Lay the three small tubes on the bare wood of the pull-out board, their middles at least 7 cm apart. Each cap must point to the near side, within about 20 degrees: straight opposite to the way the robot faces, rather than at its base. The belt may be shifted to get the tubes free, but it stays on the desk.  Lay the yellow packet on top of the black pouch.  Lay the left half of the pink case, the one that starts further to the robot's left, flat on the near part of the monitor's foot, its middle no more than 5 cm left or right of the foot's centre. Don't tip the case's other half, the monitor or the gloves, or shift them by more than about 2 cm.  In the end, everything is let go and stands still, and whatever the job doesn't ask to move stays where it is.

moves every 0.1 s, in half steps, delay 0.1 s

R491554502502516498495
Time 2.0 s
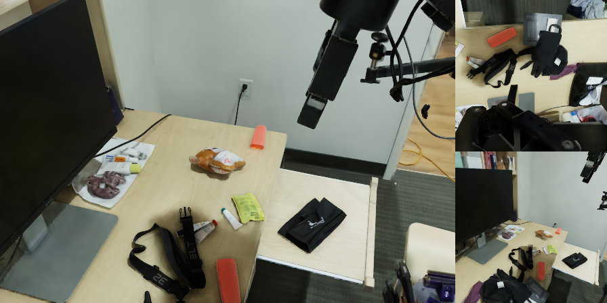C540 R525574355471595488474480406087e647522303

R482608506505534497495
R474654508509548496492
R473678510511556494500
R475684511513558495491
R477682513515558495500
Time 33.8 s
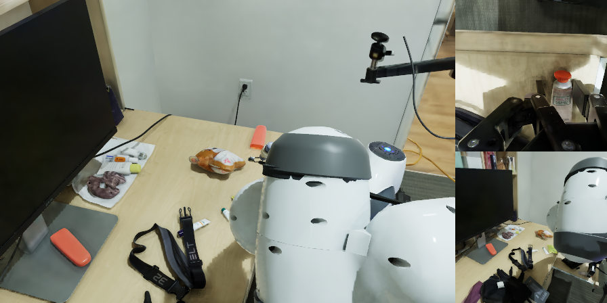C540 R577711402500600501475501403036e522581316

R439354515500536502510e518402436
R398360518497554503519e521406431
R374374523497562503511
R356406532496566501521
R344430545496568499511
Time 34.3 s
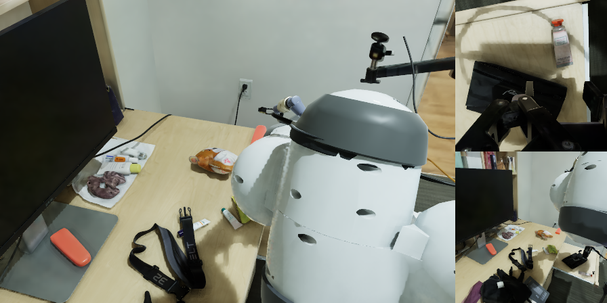C540 R560685410499600503447502415058e525568310

R338448556495568497522
R338456565495568497513
R339462569495568495511
R340468573497568495500
R360492569495568493500
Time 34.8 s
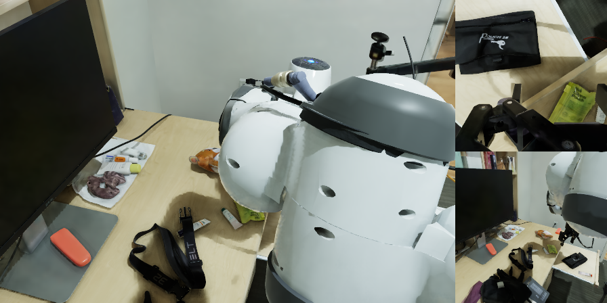C540 R526673423496600502414498449080e526565311

R378518561496568491500
R426530539496548489500
R465538519497528487500
R491534504497512487500
R499528496496506489500
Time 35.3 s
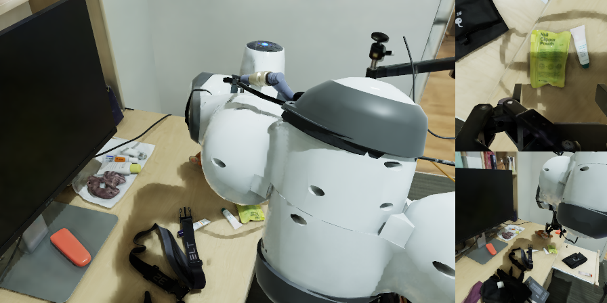C540 R514674430497600503404498471080e524569316

R497522493496504491500
R494520490495502493500
R495516493495502493500
R499512496
R500506500
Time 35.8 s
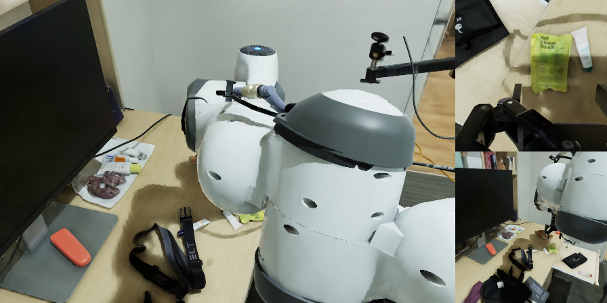C540 R513676429500600501404500472080e524572316

hold
hold
hold
R498496498
R498496498
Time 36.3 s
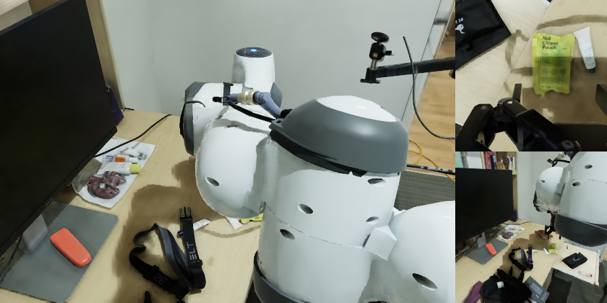C540 R514677429501600500404501473080e523573316

R499496496
R498496498
R498496498
R498496498
R498496498
R498496498
R498498498
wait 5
R503538497502498500493
R501574494502498500493
R501600496502498500495
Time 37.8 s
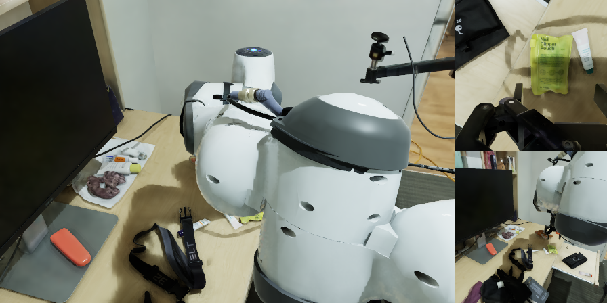C540 R513681427501600498404500473072e523575317

R501612504
R503596515506496499500
R501578523508496500500
R496556526508496502500
R494542525508496502500e495552505
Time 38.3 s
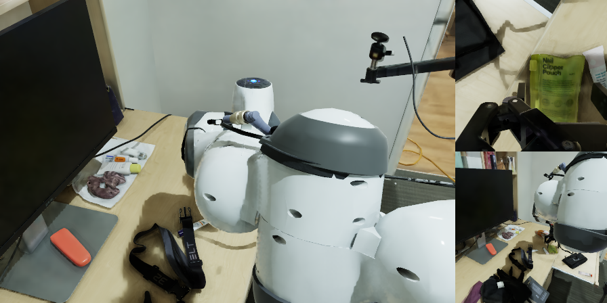C540 R514694425502600498404501473072e522579318

R494528525508496502500e495542503
R495522523508496502500
R495518521506496501500
R496514520506498501500
R498514520506498501500
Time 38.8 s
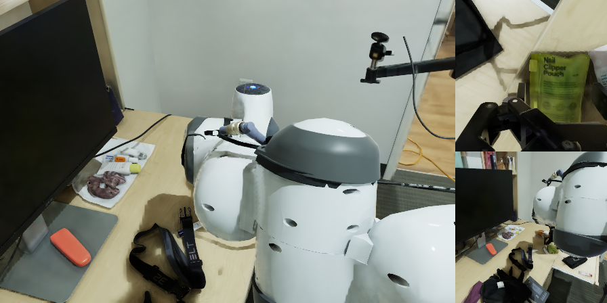C540 R514696426501600498404501472072e522582319

R498514520506498501500
R500512518506496501460
R501508515504498499460
R500504508502498498460
R499500504502500500460
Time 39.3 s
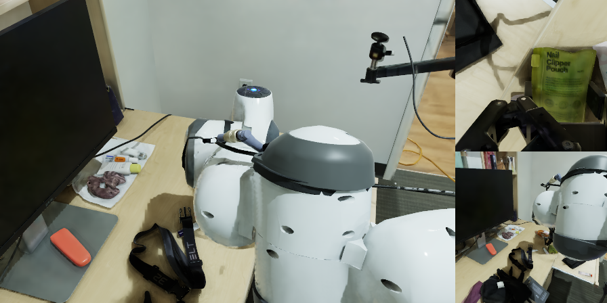C540 R514698428501600501404501471053e522584319

R498500500500500500460
R500498498500500500460
R500480498500500500460
R500462498
R501426496
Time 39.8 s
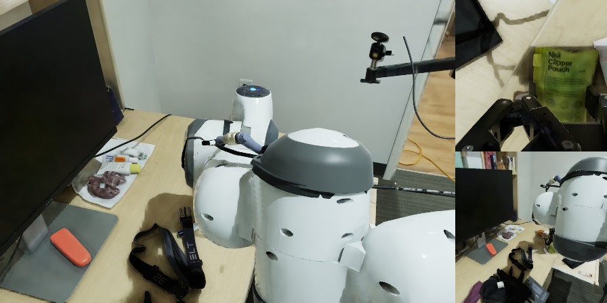C540 R513697429500600502404501471051e522584319

R502398490
R504412480
R506440471494502501490
R509470467492504500490e503470484
R513488468492504498490
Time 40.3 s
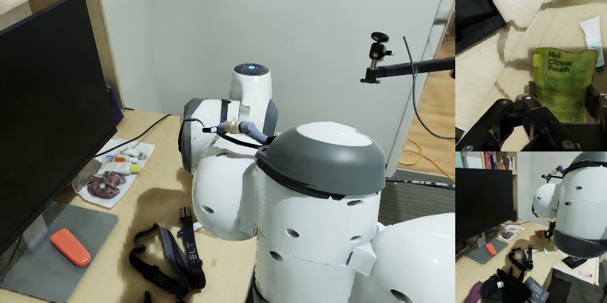C540 R512685432500600504405501470052e522581317

R515492470492502498490
R514492474492502498490
R511490480494502499490
R505490485
R500490492
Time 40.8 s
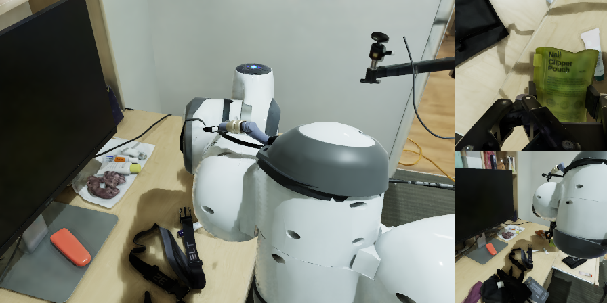C540 R514684429501600501404501471052e522580316

R497494495
R498498500
hold
hold
hold
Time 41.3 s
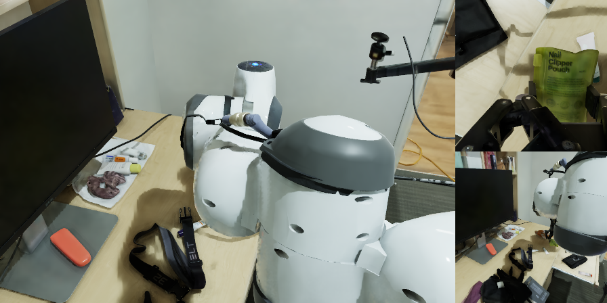C540 R513684428500600500404500471052e523578316

R500504502
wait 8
R499502504
R499500504
R538498504500526498490
R574496506500550498490
R626508505500570498490
R661516503502578500490
R674528502502582502490
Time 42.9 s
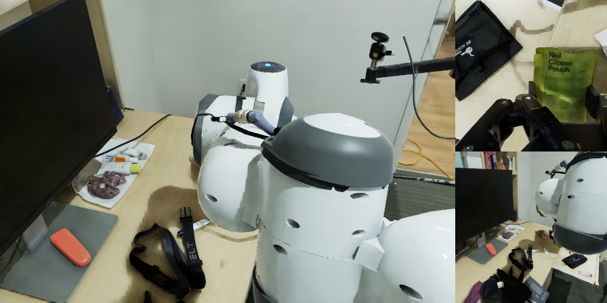C540 R531685429503600499400503506052e523579319

R670538501503584503490
R651548501505586503490e498534528
R633554501506586501490e497542530
R585560503506560501490
R545566502506534499490
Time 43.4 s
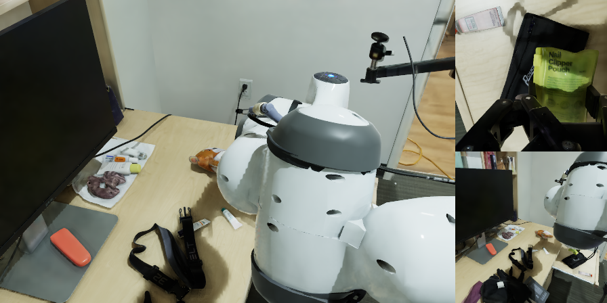C540 R556694429501600497414503551052e523582324

R513566505506514499490
R499562506506506499490
R495550511508502500490
R499538514508502500490
R500526516506502501490
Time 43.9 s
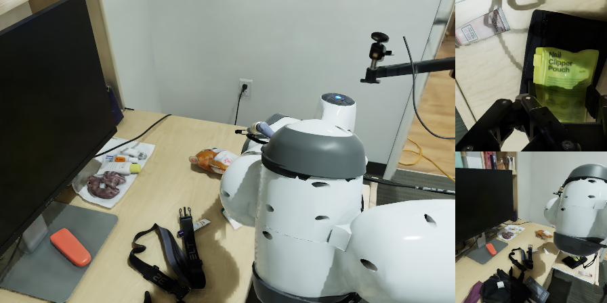C540 R558704427502600498417503555052e522588327

R500518516506502501490
R498510516506500501490
R499506514506500501490
R499504514506500501490
R499502512506500501490
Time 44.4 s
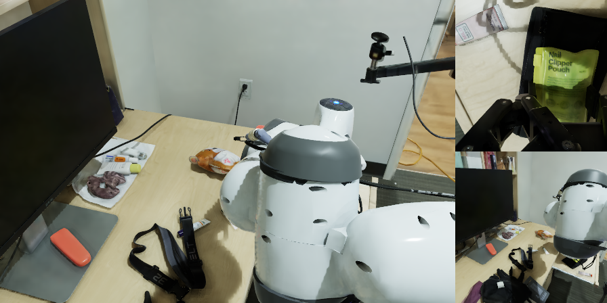C540 R558706428502600497417504556052e522590327

R499502512506500501520
R500502510506500501520
R501502506504500501520
R502502502502500500513
hold
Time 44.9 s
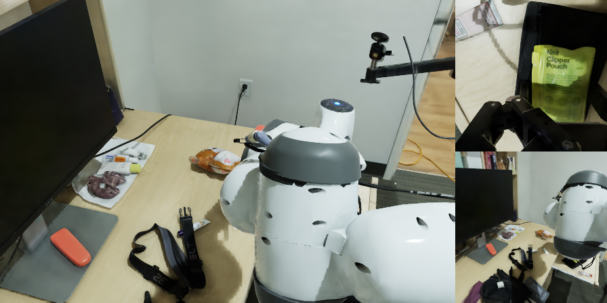C540 R558707429502600500418502557072e522591327

hold
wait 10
R498462498
R498426500
R477392493500484502495
R455370482496472501495
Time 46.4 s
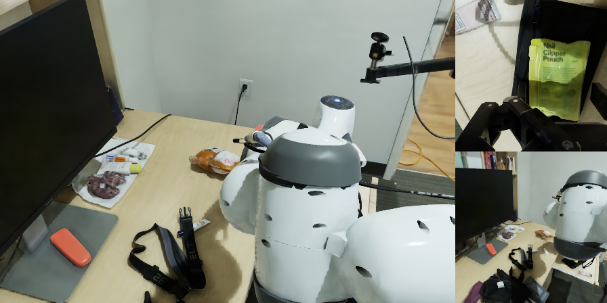C540 R558701432503600503416501554070e522589324

R418374465493450503488
R393384458491436502491
R373406452491426502485e505442429
R367422452492422500492e506456436
R364434458492420498486
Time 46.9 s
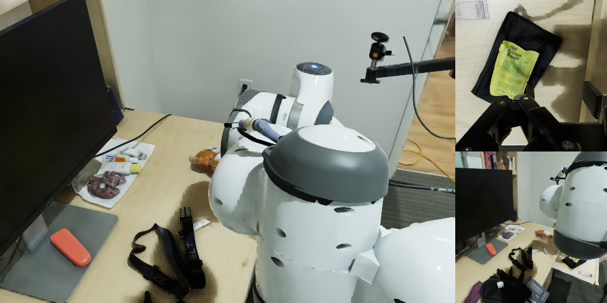C540 R536681428500600504401500517049e522580314

R363440463493418496492
R361450469493418496491
R361458471495418497500
R382484478495418497500
R404506481493418496500
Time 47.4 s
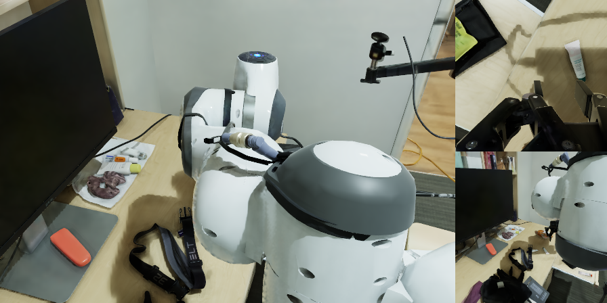C540 R508674422499600504407501463040e523578306

R447510488493442496500
R480508496493468494500
R503502505495486495500
R512496509497494495500
R513496507497498495500
